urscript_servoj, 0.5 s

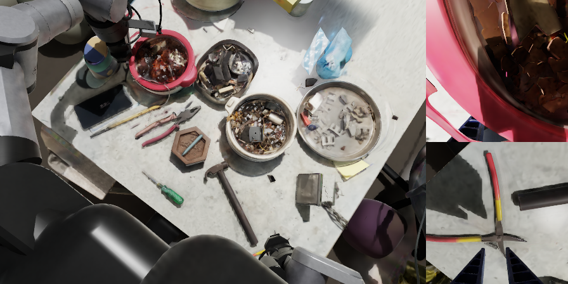R joints -60 -58 92 -142 -42 81 -130, 159 -164 62, -2 0 -100, 57 82 -1, 25. L joints -49 69 -71 -50 102 55 143, 350 517 15, 2 -2 -100, -66 -75 0, 32. Camera 163 44 889, 15 12 -98, 61 -79 0
servoj([-1.0439, -1.0094, 1.6132, -2.4697, -0.7309, 1.4122, -2.2698]) # right
rq_move(193) # right
servoj([-0.8480, 1.2119, -1.2394, -0.8734, 1.7835, 0.9612, 2.4898]) # left
rq_move(175) # left

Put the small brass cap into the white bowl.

servoj([-1.1135, -1.1591, 1.5534, -2.4972, -0.8581, 1.3437, -2.3724]) # right
rq_move(192) # right
servoj([-0.8174, 1.2001, -1.1678, -0.8633, 1.7378, 0.9797, 2.4921]) # left
rq_move(171) # left
